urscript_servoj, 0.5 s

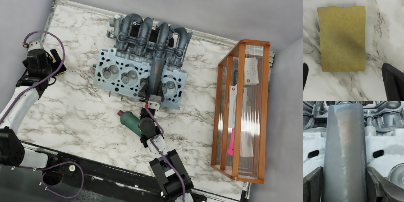R joints 42 120 51 81 38 -5, 450 -51 162, 98 4 17, 5 -100 -4, 50. L joints 10 101 65 -14 -18 -21, 418 425 87, 54 42 -73, 60 -80 -1, 87. Camera 249 -94 1072, 13 4 -99, 25 -97 0
servoj([0.7277, 2.0887, 0.8872, 1.4130, 0.6615, -0.0890]) # right
rq_move(110) # right
servoj([0.1714, 1.7687, 1.1356, -0.2408, -0.3197, -0.3625]) # left
rq_move(0) # left

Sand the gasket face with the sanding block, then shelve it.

servoj([0.8802, 2.2764, 1.2213, 1.2808, 0.8774, -0.1640]) # right
rq_move(169) # right
